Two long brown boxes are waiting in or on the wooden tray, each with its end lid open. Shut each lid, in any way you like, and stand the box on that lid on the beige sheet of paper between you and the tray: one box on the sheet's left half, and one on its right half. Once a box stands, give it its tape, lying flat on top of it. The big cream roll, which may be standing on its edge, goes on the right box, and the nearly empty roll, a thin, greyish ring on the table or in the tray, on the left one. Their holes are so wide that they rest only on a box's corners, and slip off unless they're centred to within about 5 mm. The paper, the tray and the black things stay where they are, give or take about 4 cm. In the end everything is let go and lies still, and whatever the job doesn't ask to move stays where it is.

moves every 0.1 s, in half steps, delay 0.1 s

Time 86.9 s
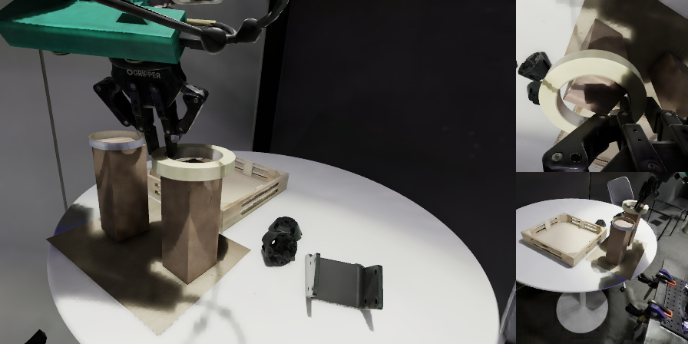C521 R468527340504595530400501510020e376436245

hold
R497498500501498502520
R497498500501498502520
R497498500501498502520
R499498498501498502512
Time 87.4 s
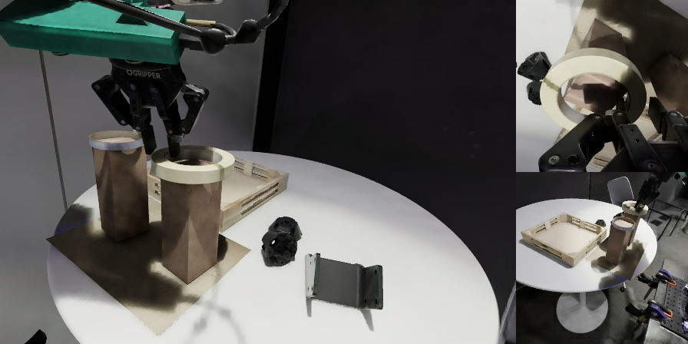C521 R468527340503595530400500510032e376436245

hold
hold
hold
hold
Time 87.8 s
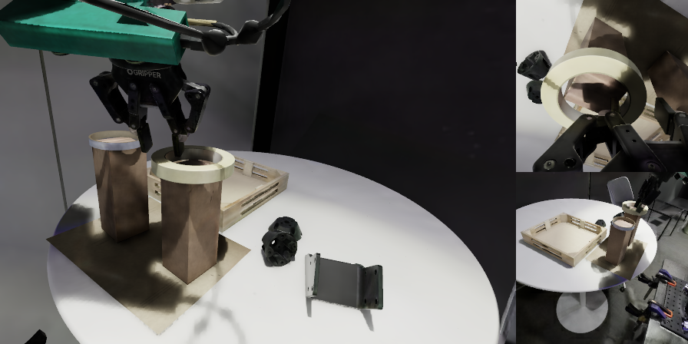C521 R468527340503595531400500509040e376436245

hold
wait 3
R498484494
R498468489
R498442483500500500505
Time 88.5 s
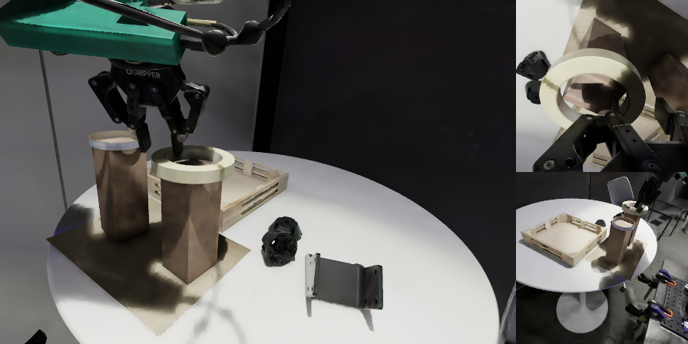C521 R467526340502595531400500509040e376436244

R500420479499500498505
R504412480497502497523
R507412484497502497519
R511418488495504497536
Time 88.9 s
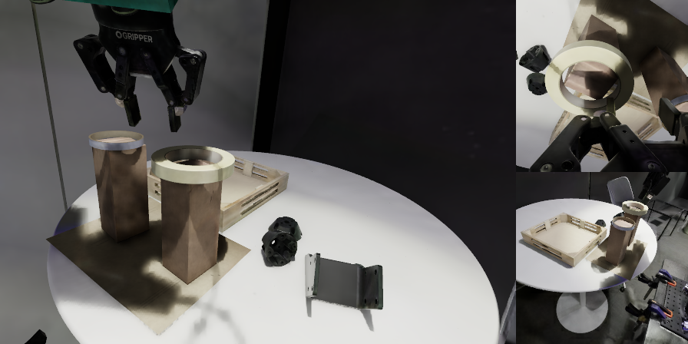C521 R466518338501595533400499508048e373438241

R512424490493506498527
R515448493493506498517
R515470493493506498508
R515490493492506499500
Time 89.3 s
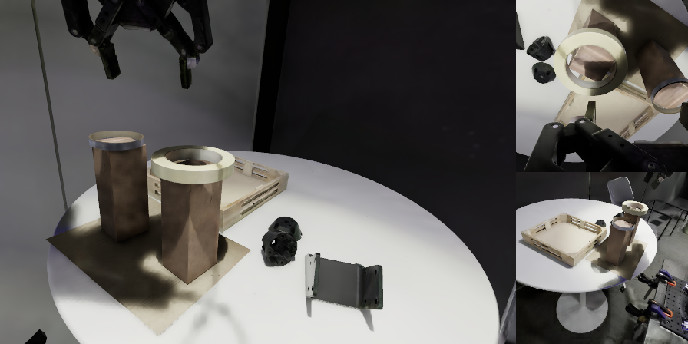C521 R465505338501594534400499506084e371439239

R515500493492508499500
R515500493492508499500
R516500494493508498500
R513500497493506498500
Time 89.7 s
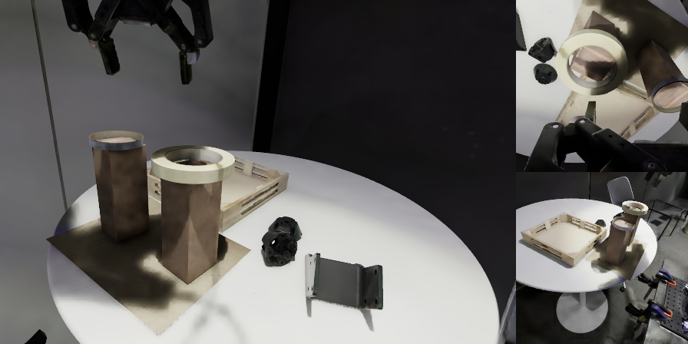C521 R466505337502595533400499507084e371439239

R510500499
R507502502
R504502502
R501502502
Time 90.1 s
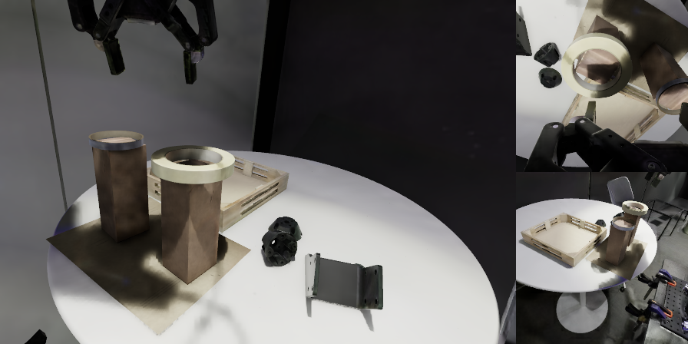C521 R467505337503595530400500510084e372438240

hold
hold
hold
hold
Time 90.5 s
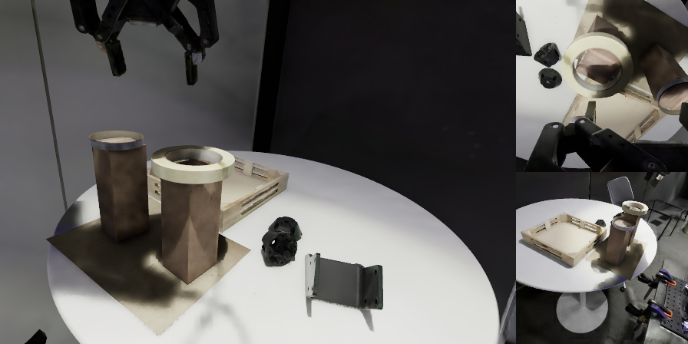C521 R467505337503595530400500509084e372438240

hold
hold
hold
hold
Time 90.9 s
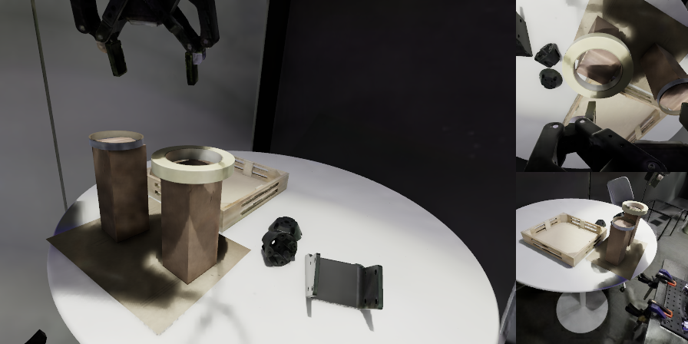C521 R468505337503595530400500510084e372438240

hold
hold
hold
hold
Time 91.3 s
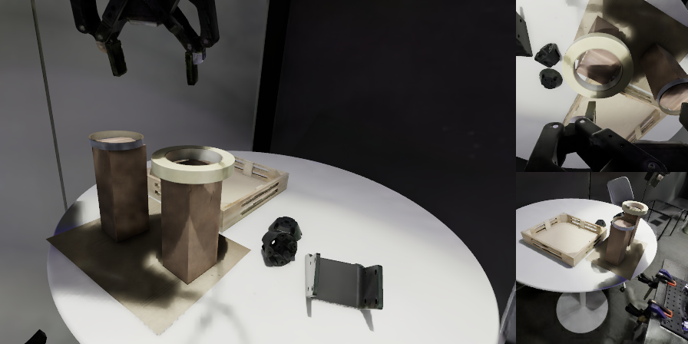C521 R468505337503595530400500510084e372438240

hold
hold
hold
hold
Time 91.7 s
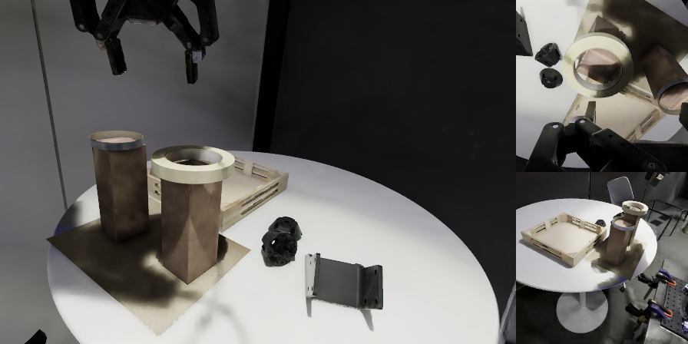C521 R468505337503595530400500510084e372438240

done
